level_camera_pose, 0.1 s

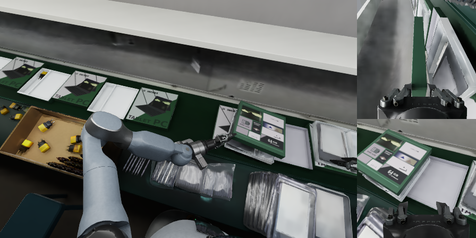R 629 647 204, -23 84 49, 97 15 19, 59. L 279 771 368, 91 15 40, -14 99 -5, 30. Camera 932, 0 85 52, 100 0 0
R657662301477584549597515519059 L570693342591515540486599495030

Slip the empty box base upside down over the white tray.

R657662301477584549597515519060 L571699342590515540486599494017
